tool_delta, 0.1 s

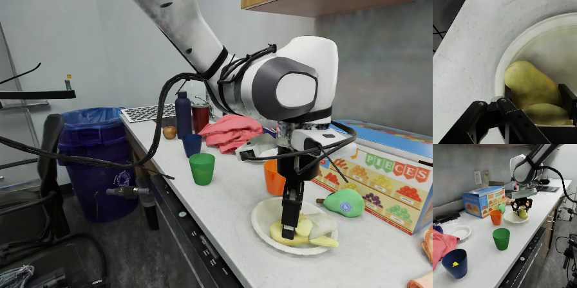R 144 321 354, -4 99 -11, 38 12 92, 56. Camera 357, -1 37 93, 100 1 0

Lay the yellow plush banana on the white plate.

R502501500500500500462
